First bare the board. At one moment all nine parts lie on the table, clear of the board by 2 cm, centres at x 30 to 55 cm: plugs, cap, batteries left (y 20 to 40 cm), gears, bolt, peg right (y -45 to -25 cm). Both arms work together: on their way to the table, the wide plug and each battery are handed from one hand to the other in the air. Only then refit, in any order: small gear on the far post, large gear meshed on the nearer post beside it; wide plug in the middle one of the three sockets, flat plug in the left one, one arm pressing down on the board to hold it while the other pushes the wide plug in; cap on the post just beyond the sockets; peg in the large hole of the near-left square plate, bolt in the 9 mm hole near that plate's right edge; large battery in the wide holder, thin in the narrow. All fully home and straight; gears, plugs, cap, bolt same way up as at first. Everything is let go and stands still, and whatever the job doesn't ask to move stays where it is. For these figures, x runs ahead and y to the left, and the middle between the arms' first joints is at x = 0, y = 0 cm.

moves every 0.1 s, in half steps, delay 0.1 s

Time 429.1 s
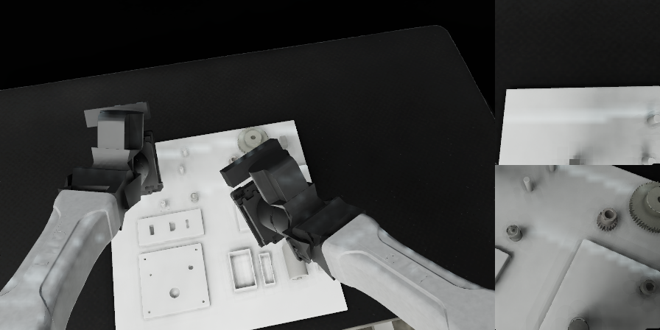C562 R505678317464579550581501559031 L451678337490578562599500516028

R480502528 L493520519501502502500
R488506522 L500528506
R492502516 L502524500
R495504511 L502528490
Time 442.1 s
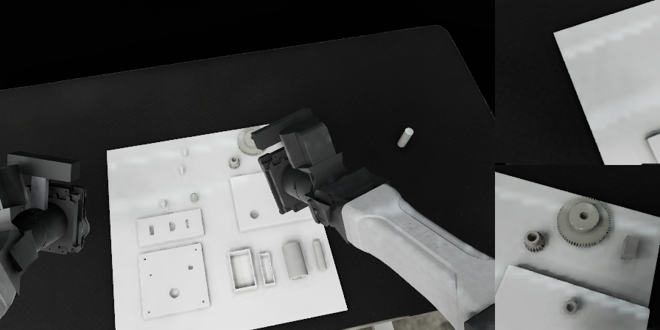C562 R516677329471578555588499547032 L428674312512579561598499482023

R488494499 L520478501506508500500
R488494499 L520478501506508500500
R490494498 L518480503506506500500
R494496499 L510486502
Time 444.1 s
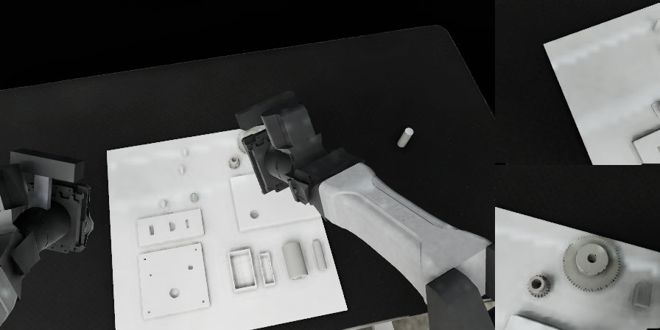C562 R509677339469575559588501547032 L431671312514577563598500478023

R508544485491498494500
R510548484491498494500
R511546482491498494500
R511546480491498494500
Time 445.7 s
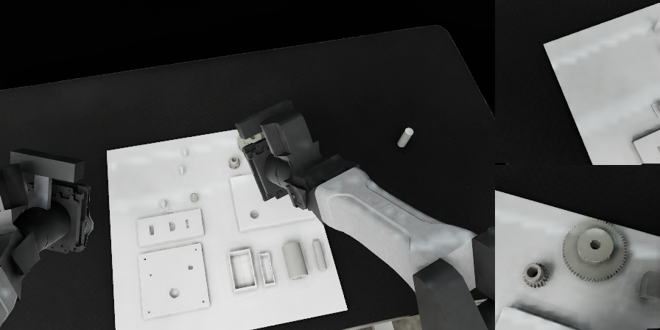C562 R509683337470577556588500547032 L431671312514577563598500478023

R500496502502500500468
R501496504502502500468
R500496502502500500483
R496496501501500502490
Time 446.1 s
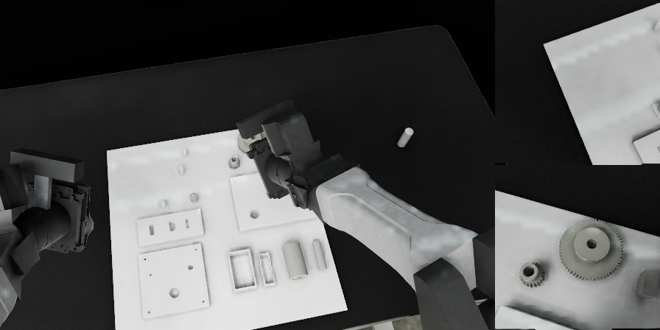C562 R510683337470577556588500547010 L431671312514577563598500478023

R496496501501500502490
R496496501501500502490
R496496499
R496496501
R496496501
R496496499
R496496499
R496498499
R496498499
R496498499
R498484501503500503490 L504500501500500500505
R500470502507500504490 L508500502500500500505
R499438506513500505490 L520500503
R496408509520500509490 L528500503
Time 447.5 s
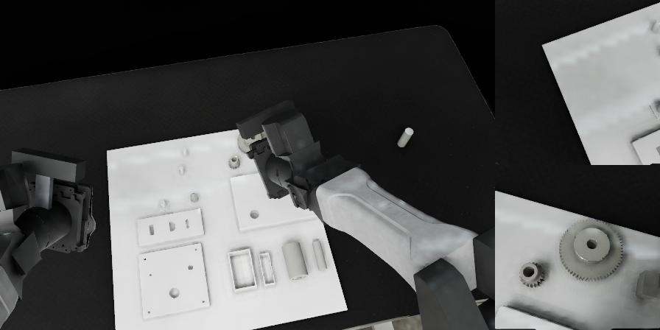C562 R510683337470577556588500547010 L432671312514577563597500478028

R504394516522502512490 L543502503
R513394520522504512490 L549500502
R535422525516510508490 L561498503
R554450530511516505490 L566496507500494498500
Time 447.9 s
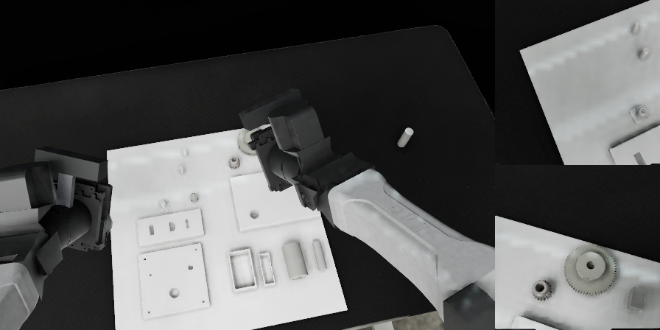C562 R509672338466571562588500548010 L439672313515577562597500476028

R594468543508524502490 L570494508500494498500
R619474551508530500490 L571494506500492498500
R640474557506536500490 L566496507500492500500
R649474557506538500490 L563494510500490498500
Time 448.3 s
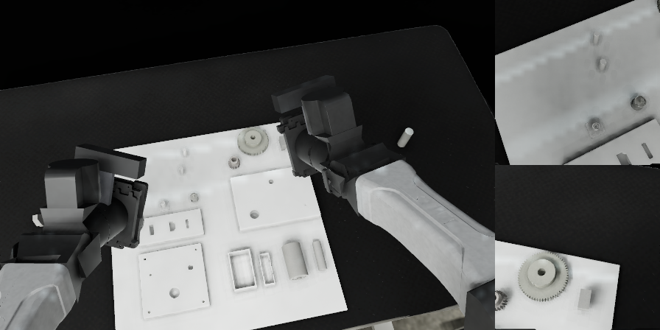C562 R523670345473570567593501537010 L453672314517577562597500474028

R647472556506536500490 L557496513500490498500
R640472557506536500490 L552494515500490498500
R620476554506532500490 L543494519500492498500
R602484553504526499490 L540490523502492499500
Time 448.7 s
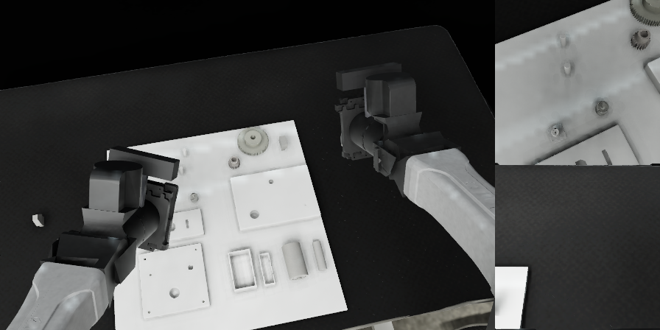C562 R547669352486569571598501518010 L463673313516578561597500475028

R577518538497520497490 L532490527504494499500
R561544526490518498490 L530494528504494499500
R540562514485512496490 L523502533502494499500
R527564509485510496490 L520506536502496499500
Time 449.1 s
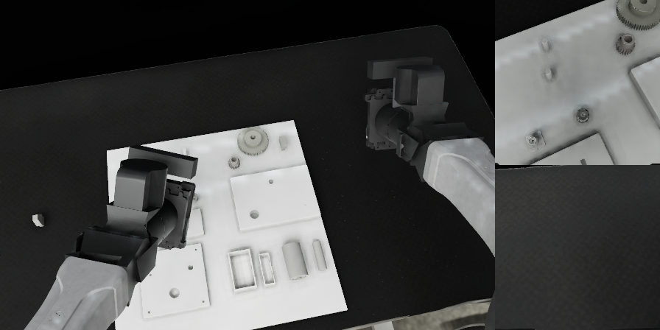C562 R557674356493571570600501509010 L469674314515578561597500476028

R520546509488508497490 L513510538504496499500
R518528511493506496490 L511510538504496499500
R517510515497506497490 L508508535
R518502517499506498490 L508506533
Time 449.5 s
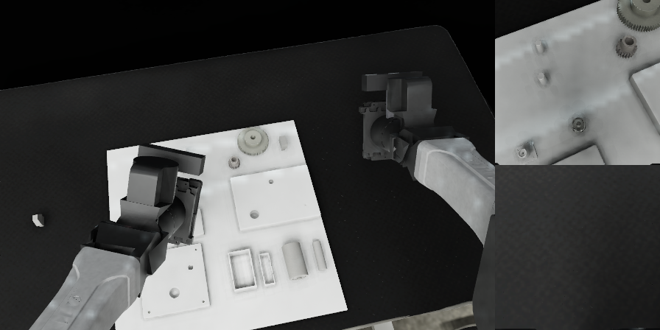C562 R558684355494577564600501508010 L470678316514578561597500477028

R519498515500506498490 L507500531505498497500
R519500515500506498490 L507496529505498497500
R519500513500506498490 L506492524
R517498513500506498490 L506490524
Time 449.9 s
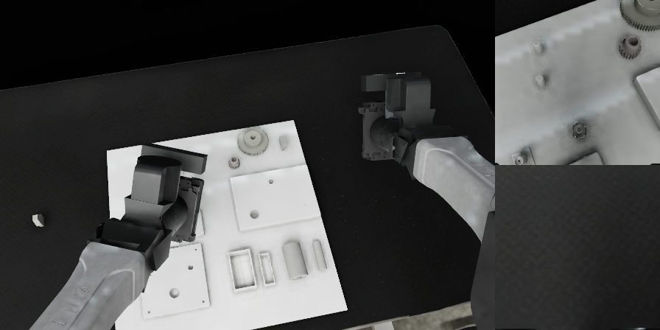C562 R558684355494577564600501508010 L471680318514578561597500477028

R517498513501506496490 L507488522
R517498513501506496490 L505488522
R517498513500506498490 L505488522
R516498510500506498490 L507488522
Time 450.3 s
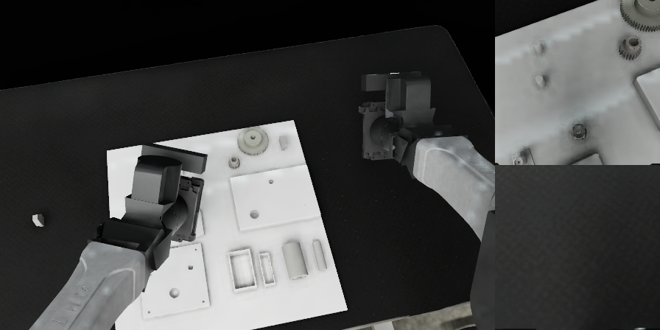C562 R558684356494577564600501508010 L471680318514578561597500477028

R513498507 L504492516
R505498503 L502496509
hold
hold
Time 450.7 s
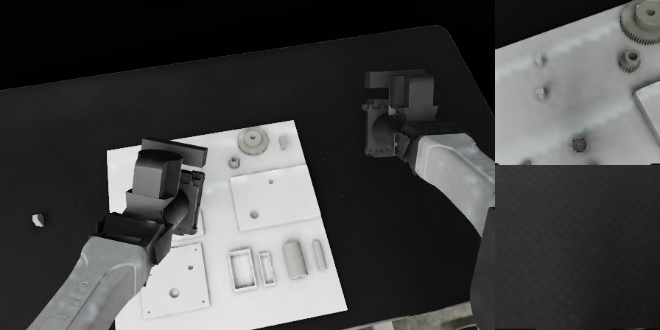C562 R560684357495577564600501506010 L471679321514577562598500478028

hold
hold
hold
hold
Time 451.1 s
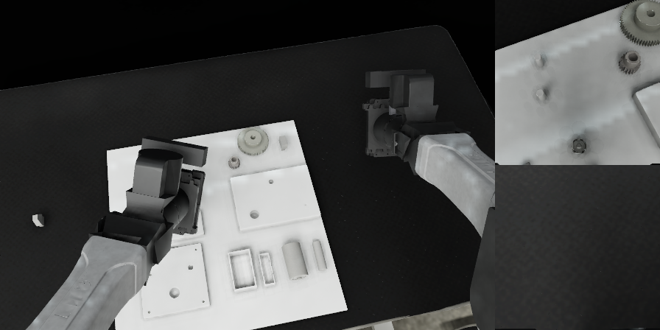C562 R560684357496577564600501505010 L471679321514577562598500478028

hold
R498500500500498500539 L503502513
R500500500500500500539 L506502526
R500500500500500500532 L510504542
R500500500500500500511 L512506549
R500486502504498501500 L510512542
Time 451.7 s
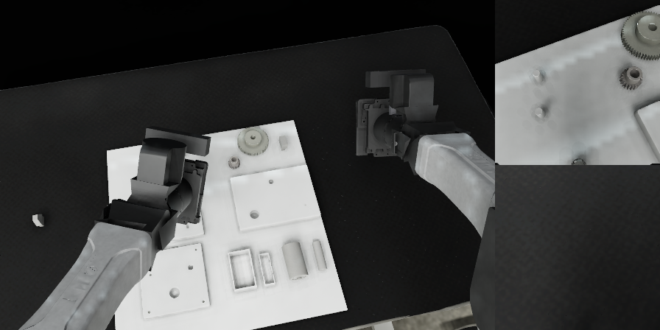C562 R560684357496577564600501505049 L473679327514577563598500478028

R499470504506498501500 L507520529
R494444507512498501500 L502528509
R489418510518496503500 L500532498
R475406508522494502500 L499526496
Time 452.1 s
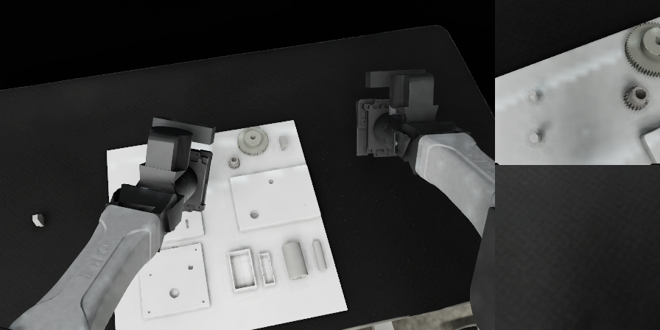C562 R560684357496577564600501505049 L474682332514576563598500478028

R462398505522490502500 L499526489
R436418494516484502500 L496532483
R413444484508480500500 L497536479493502502500
R385462473502472499500 L496538476491502502500
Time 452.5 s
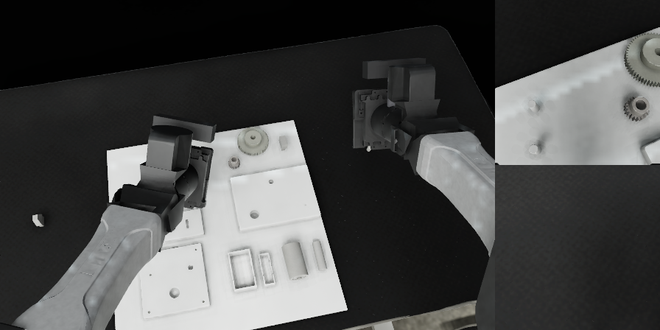C562 R555676357493573568600501509049 L474681334515574565598500478028

R366464468502468499500 L496536476491502502500
R356460467502466499500 L496534476491500502500
R354460467502466500500 L496532476491500502500
R367464472502468500500 L496532476491500502500
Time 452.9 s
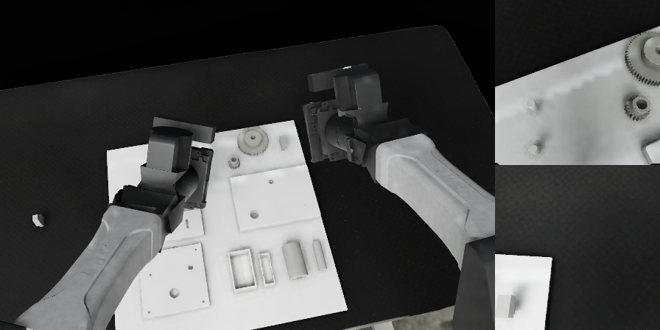C562 R533675351482576562596500527049 L474682333515575565598500478028

R379474473502472500500 L497524481494502500500
R404492479500478500500 L499514489
R424510483496482499500 L499504498
R449526499496488499500
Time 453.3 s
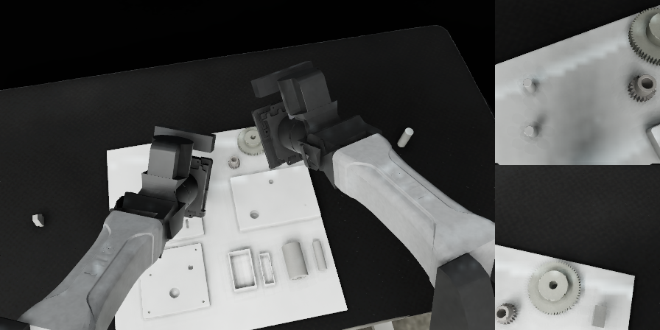C562 R513671347473576559591500541049 L474686330514577562598500478028

R463530515498492500500
R475528518
R480520515
R481508510
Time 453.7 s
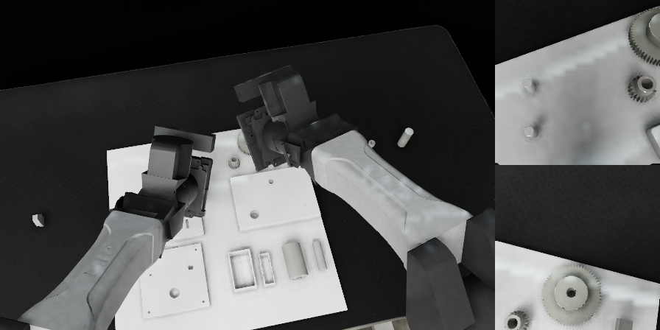C562 R509676349472578556590500543049 L474686331514577562598500478028

R483498508
R484492504503496503500
R485494502
R485496500
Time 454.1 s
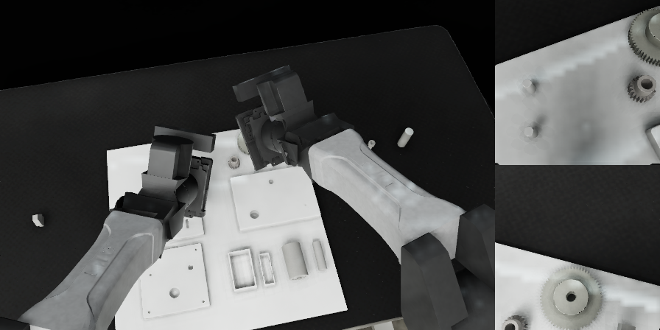C562 R509677350472578556590500543049 L474686331515577562598500478028

R487498501
R488498499
R492500500
R496500501
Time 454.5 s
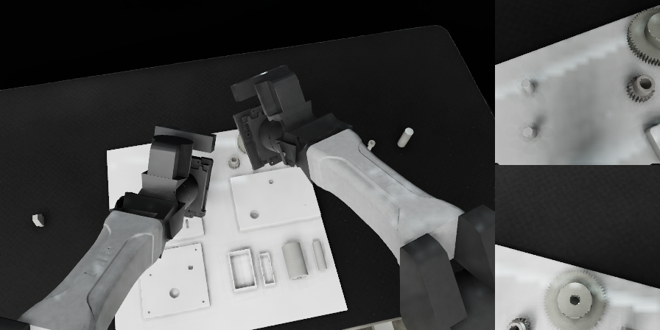C562 R507677350472577557590500544049 L474686331515577562597500477028

hold
hold
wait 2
R493500513 L500500500500500500472
R487502526 L500498500500500500472
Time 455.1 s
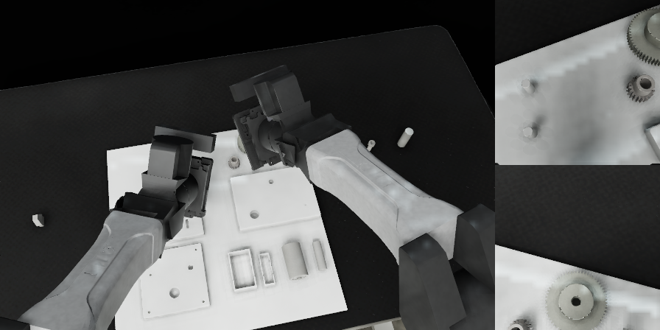C562 R507677350471577557590500544049 L474686331515577562597500477021

R477502540 L502498500500500500486
R476508545 L500498500500498500490
R476512544 L500498500500498500490
R479518534 L500498500500498500490
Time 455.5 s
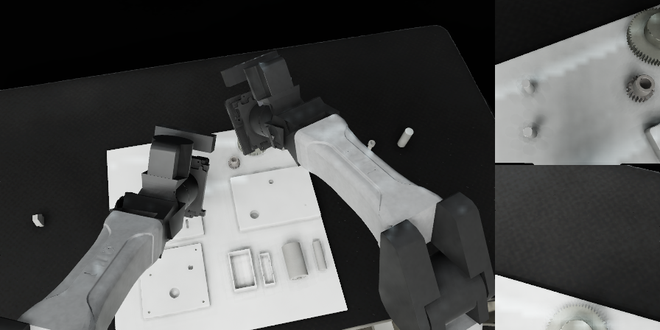C562 R503677358471576558590500544049 L474686331515577562597500477011

R490528514
R498534500
R502532490
R503530488
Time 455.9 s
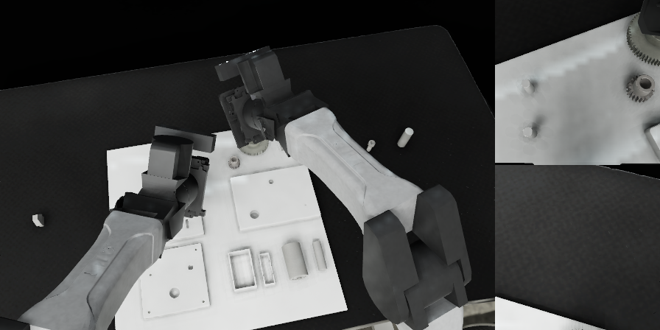C562 R501679363471575559590500545049 L474686331515577562597500477011

R509536482495500497500
R510542478491500494500
R510538476491500494500
R509530480493500494500
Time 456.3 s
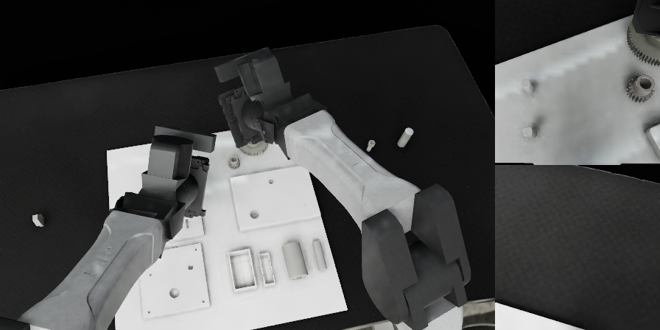C562 R500680363470574560589500545049 L474686331515577562597499477011

R511530480491500496500
R513528483493500496500
R513526483493500496500
R513526483493500496500
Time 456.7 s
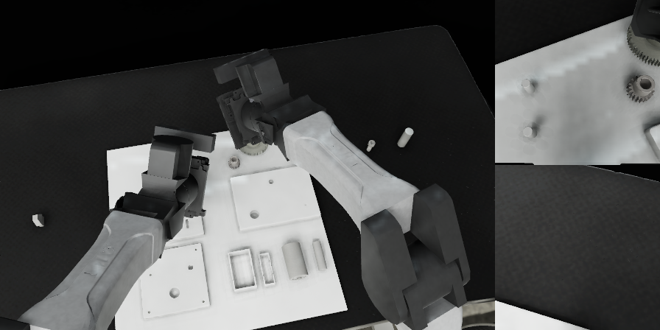C562 R500681363470575559589500545049 L474686331515577562597499478011

R510520486493502496500
R508508492
R505504495
R505502497
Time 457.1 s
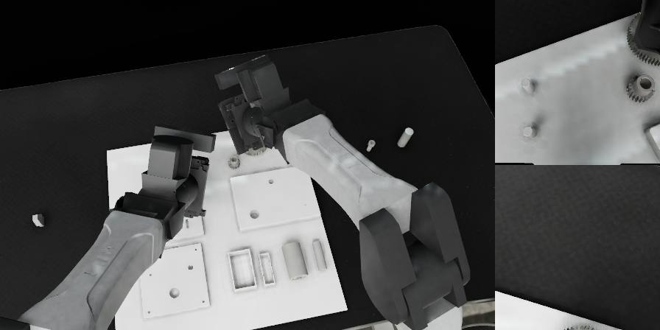C562 R501683361471576558589500545049 L474686330515577562597499478011

R505502497
hold
hold
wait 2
R500498500500500500460 L501482502504500499490
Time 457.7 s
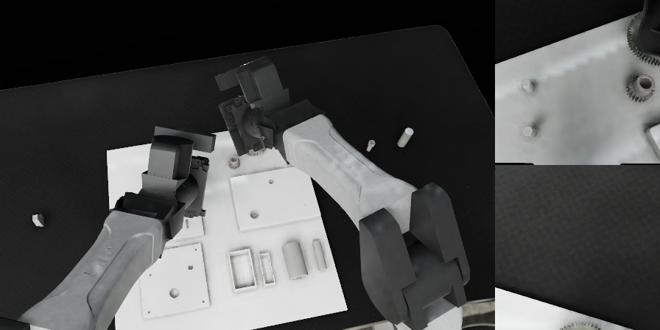C562 R501684361471577557589500545049 L474686330515577562597499478011

R500498500500500500460 L501466504509500498490
R500498502502500500466 L498432508515500498490
R500498502502500500470 L495400511522498495490
R500498500500500500470 L479388511524494496490
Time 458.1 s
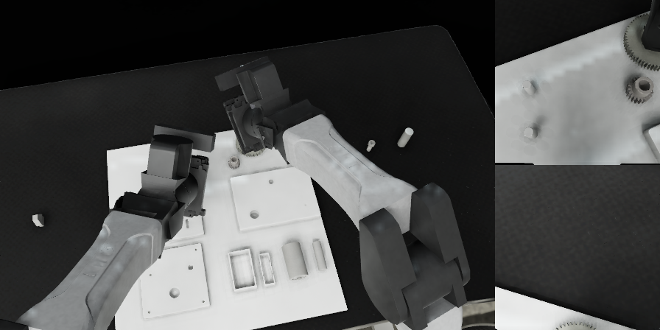C562 R501684360471577557589500545030 L474684331515576564597499478011

R500498500500500500470 L463396507524492496490
L433436497515486498490
L405472490506480500490
L372494484502472500490
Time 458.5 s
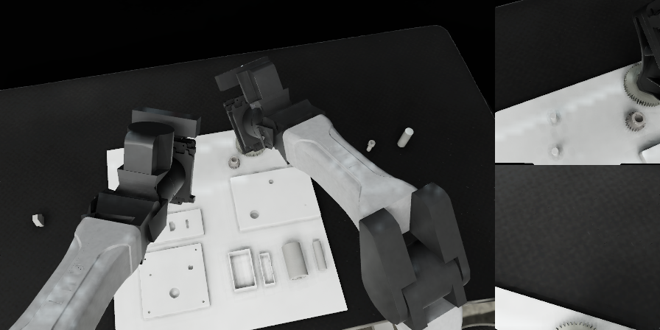C562 R501684360471577557589500545030 L469670333514568572598499482011

L350498480502468500490
L339492477504464501490
L336486479506464501490
L356484482508468502490
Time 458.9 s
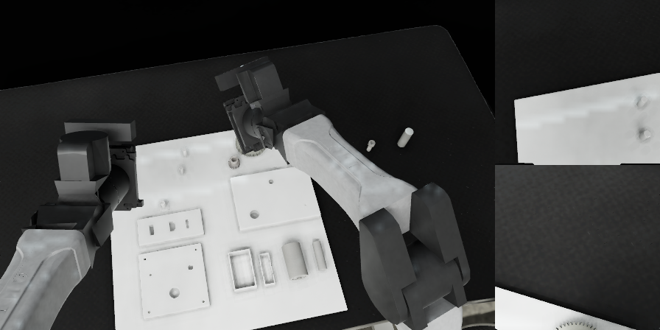C562 R501684360471577557589500545030 L444672330501569572600499500011

L373488482506472501490
L402508479500478500490
L423528480496484501490
L456556480488490499490
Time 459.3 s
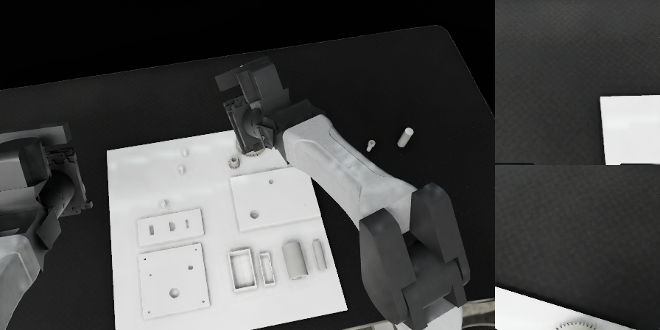C562 R501684360471577557589500545030 L424672328489568572599499516011

L478584480482494497490
L492592482480498497490
L494584482482498497490
L494556484488498499490
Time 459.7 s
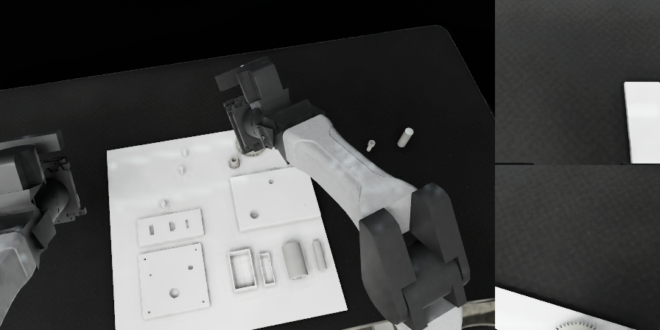C562 R501684360471577557589500545030 L420680326488573567598499519011

L493540488492498498490
L492534490492498498490
L492536490492498500490
L492532490494500500490
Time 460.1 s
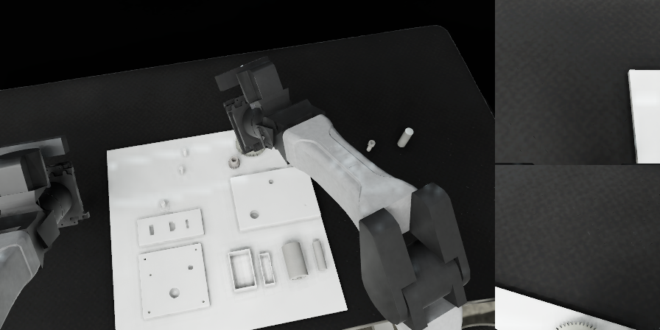C562 R501684360471577557589500545030 L421684325488575565598499519011

L492524492
L492520492
L494520492
L494520492
L494520492
L494520490
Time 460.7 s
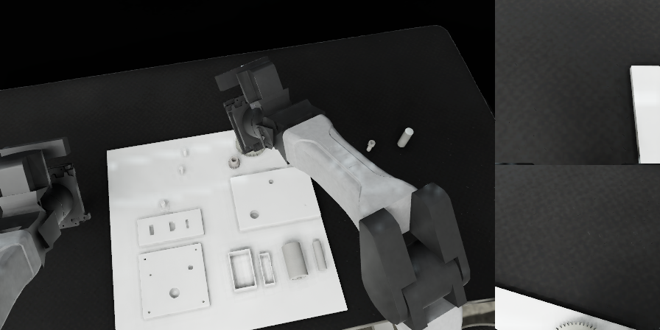C562 R501684360471577557589500545030 L420685325488576564598499519011

L494518490
L497510495
hold
hold
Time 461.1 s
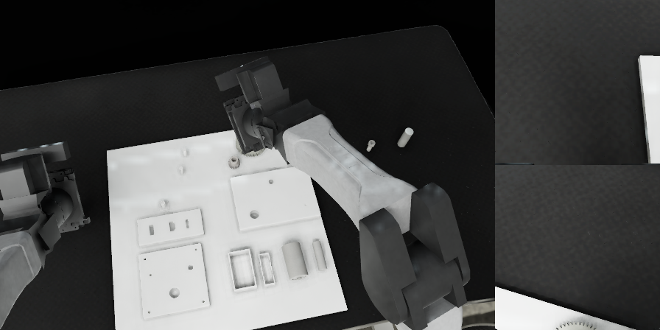C562 R501684360471577557589500545030 L420688324488577563598499520011

hold
R501482504504500501490 L500498500500500500532
R503468505505500503490 L500498500500500500532
R502430507513500505490 L500498500500500500528
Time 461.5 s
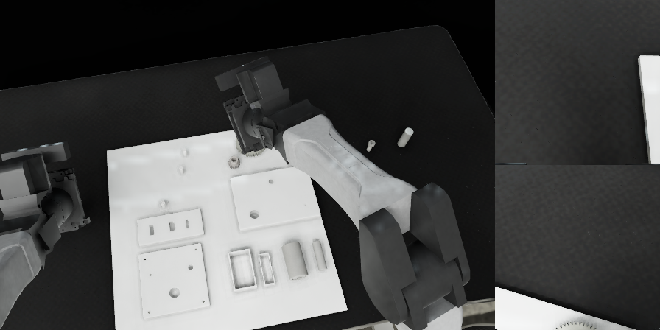C562 R501684360471577557589500545030 L420688324488577563598500519025

R498394510518500509490 L500498500500500500507
R504374507524502512490 L500490502502500500500
R513370505526504513490 L499480504504500501500
R535404491520508509490 L498458508510500502500
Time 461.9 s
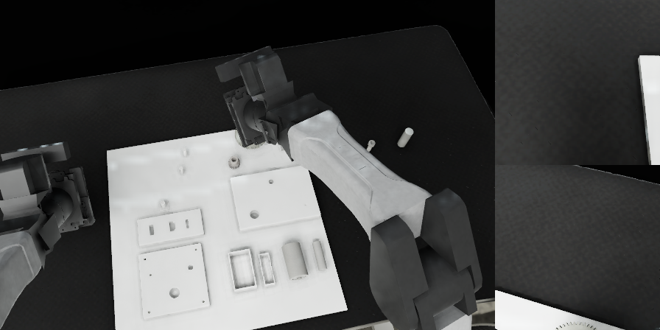C562 R501674361469573561589500545030 L420688324488577563598500519043

R558442482513512505490 L499436510515500504500
R595480467508520502490 L506418510518500503500
R620496461506526501490 L512404509520498503500
R641494450506530501490 L527408501514496502500
